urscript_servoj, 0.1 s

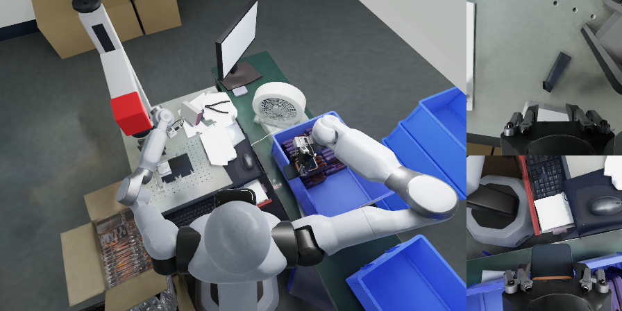R joints -79 -31 47 115 44 -17 -73, 334 -272 202, -5 22 -97, 99 15 -1, 69. L joints 7 -57 11 -64 74 -33 75, 708 393 44, 42 34 -84, -64 77 -1, 45. Camera -107 8 1214, 46 -2 -89, -6 -100 -1
servoj([-1.3787, -0.5336, 0.8159, 2.0090, 0.7674, -0.2982, -1.2738]) # right
rq_move(58) # right
servoj([0.1229, -1.0026, 0.1904, -1.1115, 1.2927, -0.5755, 1.3034]) # left
rq_move(127) # left

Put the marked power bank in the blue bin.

servoj([-1.2855, -0.5135, 0.7306, 1.9982, 0.7401, -0.2575, -1.3108]) # right
rq_move(173) # right
servoj([0.0816, -0.9835, 0.2624, -1.0924, 1.1973, -0.5642, 1.3152]) # left
rq_move(129) # left
